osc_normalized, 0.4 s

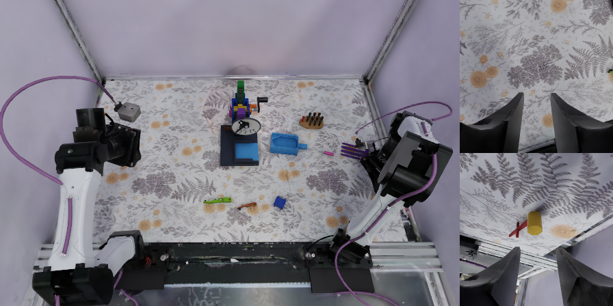R 209 -475 63, -21 7 -97, 40 -91 -15, 41. L 240 292 236, 63 -22 -74, -33 -94 0, 30. Camera -192 20 958, 51 0 -86, -1 -100 0

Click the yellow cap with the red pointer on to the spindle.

[-0.007, 0.002, -0.050, 0.016, 0.007, -0.017, 0.04, 0.000, 0.000, 0.000, 0.000, 0.000, 0.000, 0.31]
